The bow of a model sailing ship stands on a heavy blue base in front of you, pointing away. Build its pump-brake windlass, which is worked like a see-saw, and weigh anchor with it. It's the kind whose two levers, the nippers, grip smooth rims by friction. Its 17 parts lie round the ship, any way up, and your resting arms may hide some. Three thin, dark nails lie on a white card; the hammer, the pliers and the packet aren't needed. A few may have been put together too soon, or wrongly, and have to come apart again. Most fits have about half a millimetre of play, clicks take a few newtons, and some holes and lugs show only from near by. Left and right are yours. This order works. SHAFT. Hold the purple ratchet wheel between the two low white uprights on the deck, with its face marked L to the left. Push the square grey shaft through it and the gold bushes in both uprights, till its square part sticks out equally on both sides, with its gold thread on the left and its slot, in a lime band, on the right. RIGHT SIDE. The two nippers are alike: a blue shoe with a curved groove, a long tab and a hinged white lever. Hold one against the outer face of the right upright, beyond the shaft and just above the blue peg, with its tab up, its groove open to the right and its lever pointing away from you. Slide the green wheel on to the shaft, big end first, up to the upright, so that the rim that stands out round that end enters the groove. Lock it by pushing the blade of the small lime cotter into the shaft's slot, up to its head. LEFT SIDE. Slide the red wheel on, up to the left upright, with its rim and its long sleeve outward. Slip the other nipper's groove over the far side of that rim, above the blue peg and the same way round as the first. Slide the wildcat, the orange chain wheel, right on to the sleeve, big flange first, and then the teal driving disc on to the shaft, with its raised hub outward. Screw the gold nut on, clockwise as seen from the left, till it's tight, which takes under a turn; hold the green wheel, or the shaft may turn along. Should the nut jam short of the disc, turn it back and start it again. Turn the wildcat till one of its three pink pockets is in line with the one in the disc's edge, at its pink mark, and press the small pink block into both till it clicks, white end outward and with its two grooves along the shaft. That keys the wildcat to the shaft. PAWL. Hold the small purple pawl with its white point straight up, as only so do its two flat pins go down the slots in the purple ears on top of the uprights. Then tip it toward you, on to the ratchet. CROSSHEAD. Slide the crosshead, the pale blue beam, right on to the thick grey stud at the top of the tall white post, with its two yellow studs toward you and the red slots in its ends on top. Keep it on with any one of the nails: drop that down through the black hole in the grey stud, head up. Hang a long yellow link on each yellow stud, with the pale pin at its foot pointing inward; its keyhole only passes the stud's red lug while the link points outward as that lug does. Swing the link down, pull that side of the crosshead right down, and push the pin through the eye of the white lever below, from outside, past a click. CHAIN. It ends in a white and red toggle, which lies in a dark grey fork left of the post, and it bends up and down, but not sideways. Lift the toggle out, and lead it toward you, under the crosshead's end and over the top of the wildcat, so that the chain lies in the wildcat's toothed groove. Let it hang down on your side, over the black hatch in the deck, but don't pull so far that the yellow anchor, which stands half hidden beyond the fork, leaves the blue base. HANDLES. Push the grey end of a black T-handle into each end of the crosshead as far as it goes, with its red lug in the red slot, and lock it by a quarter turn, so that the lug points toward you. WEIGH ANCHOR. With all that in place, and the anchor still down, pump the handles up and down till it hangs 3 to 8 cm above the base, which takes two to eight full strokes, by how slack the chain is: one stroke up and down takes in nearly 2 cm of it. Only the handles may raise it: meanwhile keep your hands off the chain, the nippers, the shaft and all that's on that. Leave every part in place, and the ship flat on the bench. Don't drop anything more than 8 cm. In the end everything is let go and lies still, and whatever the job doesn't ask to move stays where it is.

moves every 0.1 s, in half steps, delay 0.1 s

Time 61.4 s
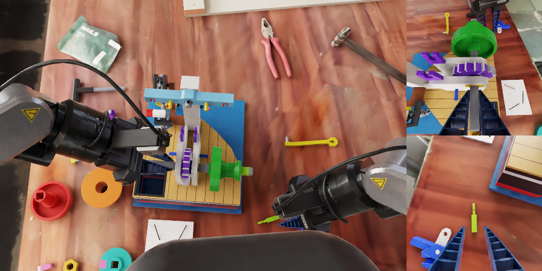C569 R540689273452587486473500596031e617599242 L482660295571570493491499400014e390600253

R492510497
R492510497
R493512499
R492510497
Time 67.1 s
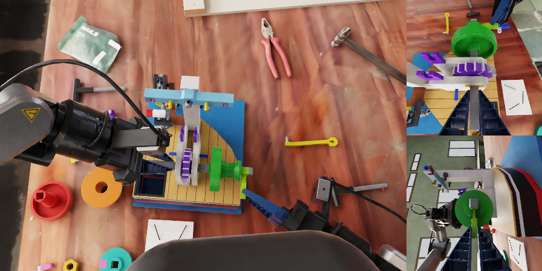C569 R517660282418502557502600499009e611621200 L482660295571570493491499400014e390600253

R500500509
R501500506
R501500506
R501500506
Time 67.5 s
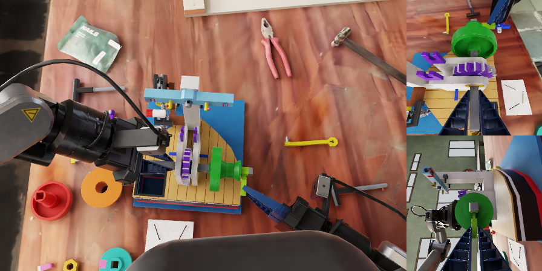C569 R517659283418502557502600500009e611621201 L482660295571570493491499400014e390600253

R501500506
R501500506
R499500507
R500500509
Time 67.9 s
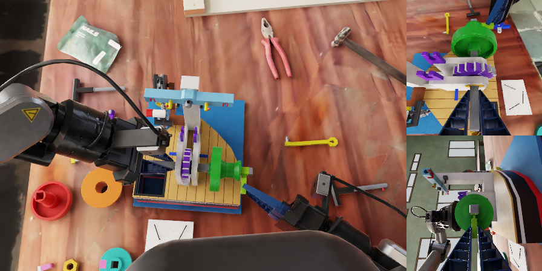C569 R518660284418502557502600500009e611622202 L482660295571570493491499400014e390600253

R501500506
R500500509
R502500513
R500500509
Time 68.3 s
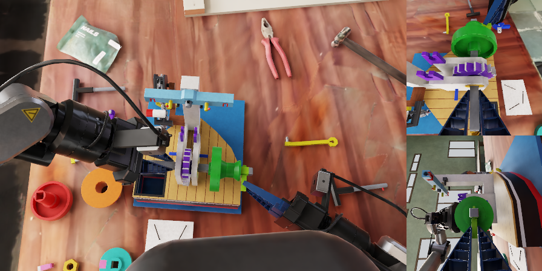C569 R518660285418502557502600499009e611622203 L482660295571570493491499400014e390600253

R500500504
R500500504
R500500504
R500500504
R500500504
R500500504
R500500504
R500498504
R500498504
R500500504
R500500504 L500500500500500500514
R500498504 L500500500500500500513
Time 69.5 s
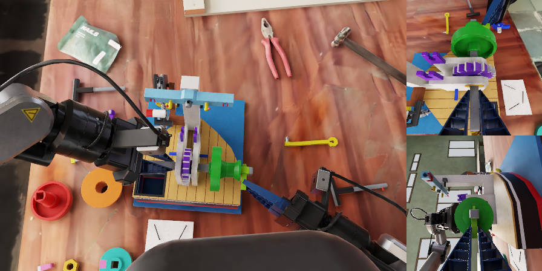C569 R518660286418502557502600499009e611622203 L482660295571570493491499400015e390600253

L500500500500500500510
hold
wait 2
L483482502
L466464504
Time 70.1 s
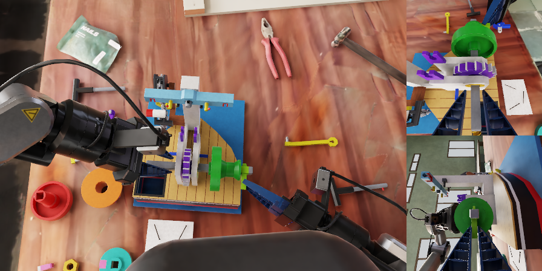C569 R518660286418502557502600499009e611622203 L482660295571570493491499400026e390599252

L438458516502496504500
L421462522502492508500
L404494535502486513507
L392524544502484517507
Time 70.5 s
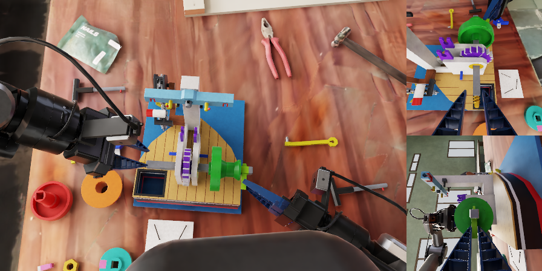C569 R518660286418502557502600499009e611622203 L468653298568573495494499400028e386595248

L395564544500484518500
L406586545500484518500e501536497
L419590539498486514500e506546504
L429580536498490510500
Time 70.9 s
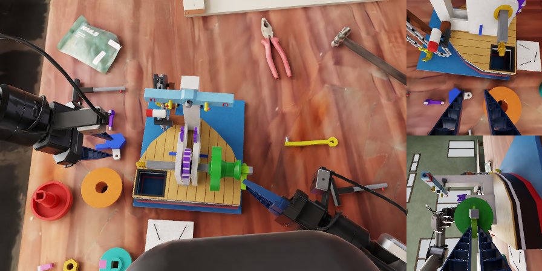C569 R518660286418502557502600499009e611622203 L448667307559581503505500400033e385597246

L436570533498492510500
L444562526499492507500
L455550523498494505500
L460544518498494505500
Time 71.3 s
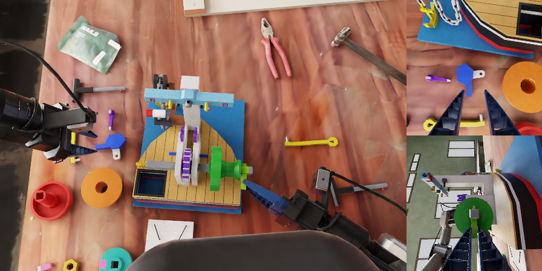C569 R518660286418502557502600499009e611622203 L435680314553584506511500401033e388603249

L480522510
L493506504
hold
hold
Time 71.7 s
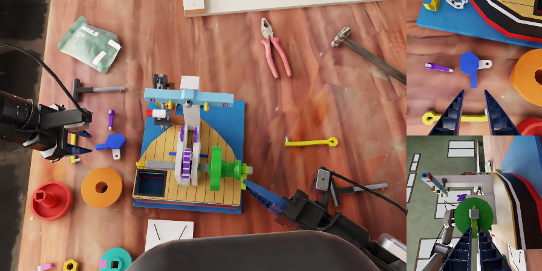C569 R518660286418502557502600499009e611622203 L431685316552585507513500401033e389605250

L508510503
L515522503
L512516501
L507514501
L508516503
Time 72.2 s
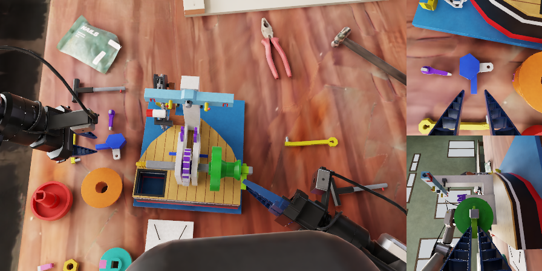C569 R518660286418502557502600499009e611622203 L434687316552585507512500401033e390607251

L508514498
L506512499
L504512500
L504512500
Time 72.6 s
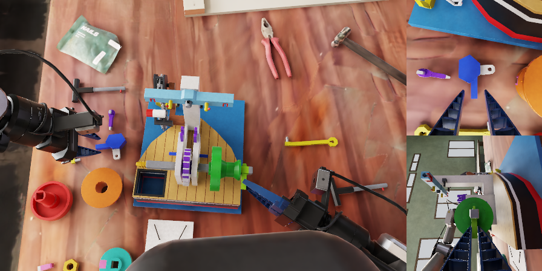C569 R518660286418502557502600499009e611622203 L435690316552585507512500401033e391608251

L504510500501502502500
L507510501
L507510501
L505508502
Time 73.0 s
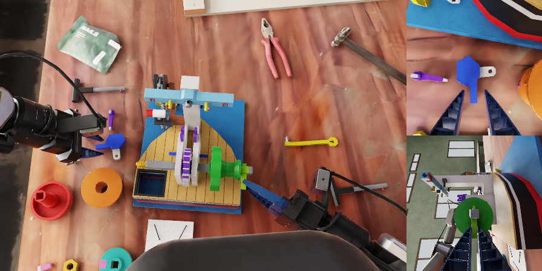C569 R518660286418502557502600499009e611622203 L437692316551586506512500401033e392609252

hold
hold
L498500501500498500468
L498500501500498500468
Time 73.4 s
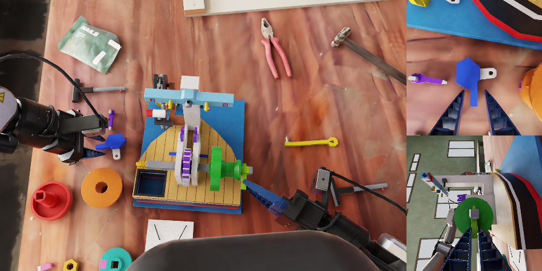C569 R518660286418502557502600499009e611622203 L437693317551585506512500401026e392610252

L497500499500500500482
L500500500500500500490
L500500500500500500490
L500500500500500500490
